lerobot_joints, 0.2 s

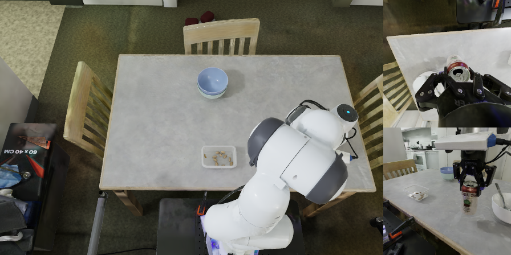R joints -7 6 -36 -145 9 150 -47, 339 -319 142, 1 0 -100, 8 100 0, 64. Camera -151 159 1333, 45 1 -89, 1 -100 -1
{"j1.pos": -7.0, "j2.pos": 5.6, "j3.pos": -35.6, "j4.pos": -144.6, "j5.pos": 9.1, "j6.pos": 150.3, "j7.pos": -47.0, "grip.pos": 73}

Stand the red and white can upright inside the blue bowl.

{"j1.pos": -7.0, "j2.pos": 6.0, "j3.pos": -35.5, "j4.pos": -144.3, "j5.pos": 9.3, "j6.pos": 150.2, "j7.pos": -47.1, "grip.pos": 73}
